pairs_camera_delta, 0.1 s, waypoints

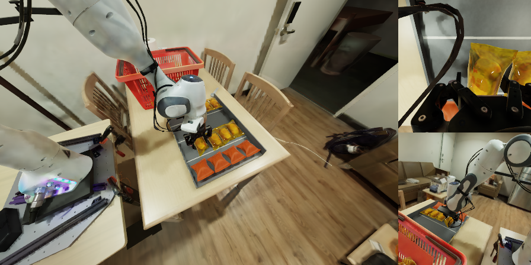R 1 63 635, 6 70 71, 91 -34 26, 70. Camera 575, -1 -61 -80

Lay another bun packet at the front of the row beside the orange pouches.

position x=+0 y=-29 z=-38 rotation rx=-0.2 ry=+0.0 rz=+0.0 grip=+4
